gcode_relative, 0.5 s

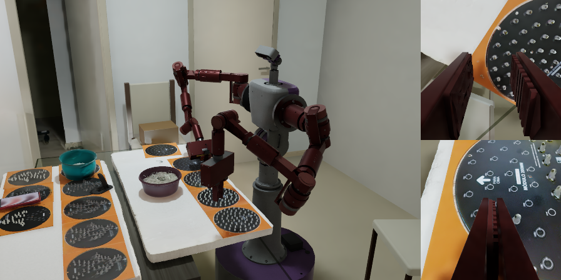R 302 -77 25, -1 79 -61, 100 1 -1, 0. L 442 404 132, 0 0 -100, -81 -58 0, 24. Camera 912 1606 832, -32 -88 -34, -94 34 0

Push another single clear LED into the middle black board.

T1 G91 G1 X11.5 Y-13.5 Z18.1 A0.5 B-3.9 C-0.8 S40.0
T2 G91 G1 X0.0 Y0.0 Z0.0 A0.0 B0.0 C0.0 S23.5
